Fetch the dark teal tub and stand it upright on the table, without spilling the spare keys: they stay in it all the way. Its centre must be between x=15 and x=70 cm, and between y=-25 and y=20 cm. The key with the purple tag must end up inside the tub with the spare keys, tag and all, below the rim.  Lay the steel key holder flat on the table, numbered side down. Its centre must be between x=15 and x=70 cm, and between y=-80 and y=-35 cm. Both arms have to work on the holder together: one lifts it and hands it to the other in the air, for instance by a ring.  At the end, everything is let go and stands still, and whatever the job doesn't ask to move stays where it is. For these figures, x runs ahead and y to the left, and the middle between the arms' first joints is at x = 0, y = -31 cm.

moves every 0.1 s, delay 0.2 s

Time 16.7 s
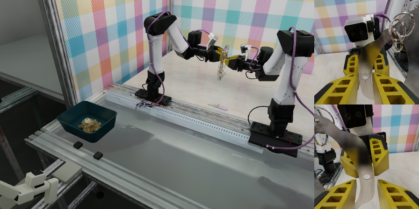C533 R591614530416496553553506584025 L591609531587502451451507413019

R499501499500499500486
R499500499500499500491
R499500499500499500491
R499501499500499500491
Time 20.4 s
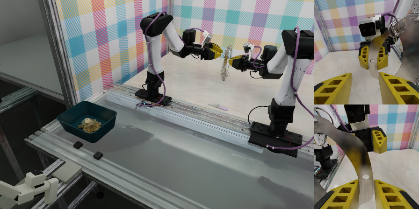C533 R596614530418502557557503582019 L584607539592501461461509408037

R537547505484516470490 L458527526492477514500
R540546505482515466490 L457530529491474515500
R544545501479511463490 L454533530490470516500
R547543496476509461490 L451536530489468517500
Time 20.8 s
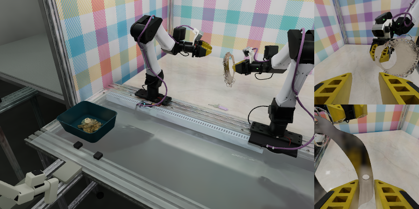C533 R604625532430527566568498573019 L572607548598506482481507402037

R551542491471505461490 L447538528487467518500
R552546485465502461490 L445540526486466518500
R554549479460498463490 L441543522484465518500
R554548474457496464490 L438545519483464518500
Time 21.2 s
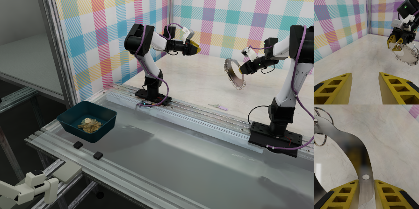C533 R617631536452560564571484568019 L557609559597516516516504401037

R553545471457494466490 L435545514482463518500
R551542469457493468490 L433544510482463518500
R546539471460492473490 L430539504482463518505
R542537474463493477490 L428533501482463517505
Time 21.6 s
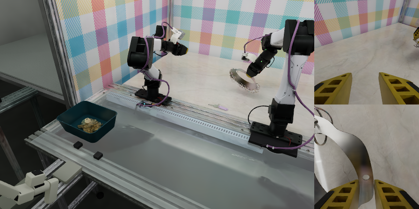C533 R631641538478590538564484575019 L539614567581531550553500415037

R534537481473495485490 L427526494482463516500
R527537487480497491490 L428522488482464515500
R522532492486498495490 L429521480481464514500
R519527500490499497490 L430520474481465514500
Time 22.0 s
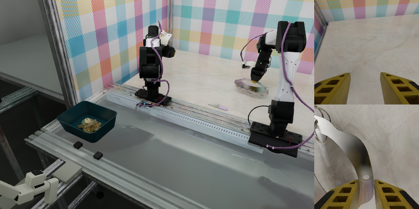C533 R641652540496599513558491581019 L517620570549549572583501444042

R516521501492499498490 L432517467480465512500
R513517501493499499490 L434516461479466511500
R511515495493499499490 L439513455478467509500
R508513490492499500490 L443513451477468507500
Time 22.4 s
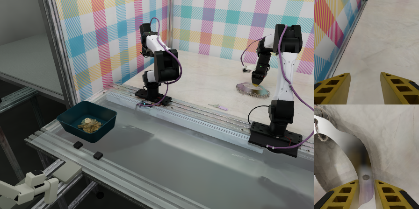C533 R646659544499600509557493582019 L493621565509563577598507483042

R506511486492499500521 L449513447476469504500
R505510485492499500520 L453513444475470502500
R505505484492500500514 L458510440476472500500
R505501484492500500500 L462509438476473499500
